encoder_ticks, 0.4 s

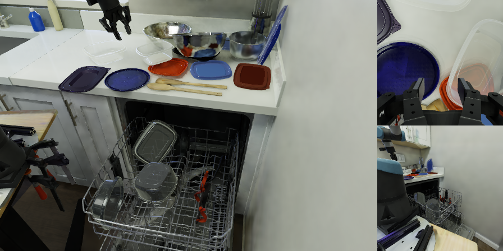R joints -134 -78 99 -122 -100 -90, 354 494 167, 26 2 -97, 68 71 20, 45. Camera 564 -537 521, 4 76 -65, 100 -6 -1
520,1156,3171,660,911,1020,45

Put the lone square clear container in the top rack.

685,1147,3259,551,913,1262,45
